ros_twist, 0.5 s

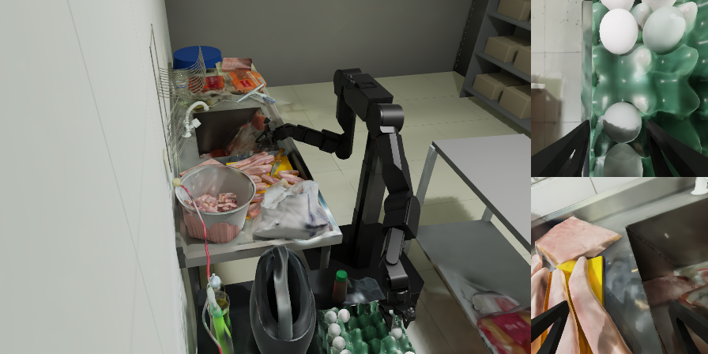R 444 -223 265, 93 1 -36, -10 -95 -30, 99. L 167 818 123, 0 45 -90, 100 -2 -1, 56. Camera 767 1511 1325, -17 -79 -59, -98 20 0

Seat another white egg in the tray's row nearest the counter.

right_twist: {linear: {x: 0.000, y: 0.000, z: 0.000}, angular: {x: 0.00, y: 0.00, z: 0.00}}
right_gripper: {position: 0.099}
left_twist: {linear: {x: -0.001, y: 0.001, z: -0.014}, angular: {x: 0.00, y: 0.00, z: 0.00}}
left_gripper: {position: 0.057}
